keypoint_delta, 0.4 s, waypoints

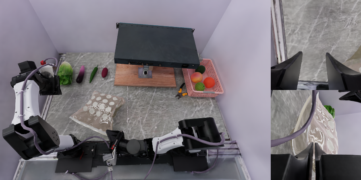R -122 726 184, -93 18 31, -6 -93 37, 3. L -420 687 393, -2 87 49, 100 0 5, 44. Camera 855, 2 86 52, 100 -2 0

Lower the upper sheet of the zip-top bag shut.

R507499503500486510502494506 L500500500495500500504500500
